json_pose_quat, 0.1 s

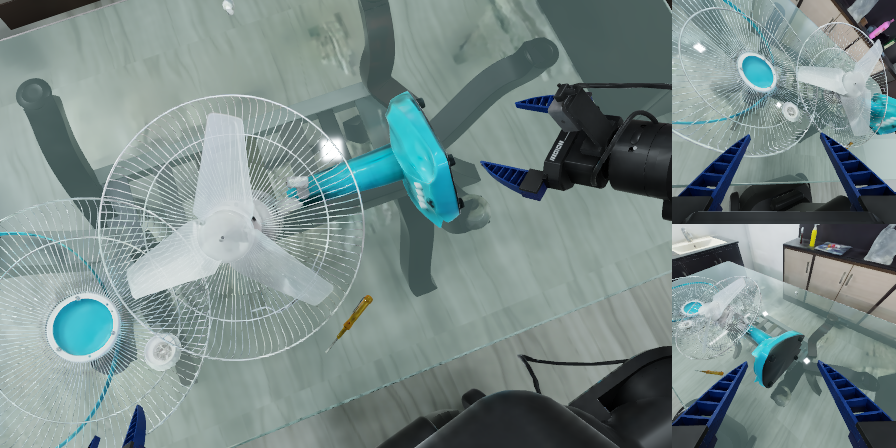R 341 -404 290, 75 33 -58, 40 -92 0, 102. L 330 291 137, 64 -44 -63, -6 -84 53, 102. Camera 187 -2 1084, 22 -15 -96, -57 -82 0
{"right": {"position": [0.341, -0.404, 0.290], "rotation": [0.093, -0.870, -0.184, -0.449], "gripper": 0.102}, "left": {"position": [0.330, 0.291, 0.137], "rotation": [0.271, 0.900, 0.066, 0.336], "gripper": 0.102}}

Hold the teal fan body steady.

{"left": {"position": [0.347, 0.265, 0.123], "rotation": [0.265, 0.910, 0.100, 0.302]}}
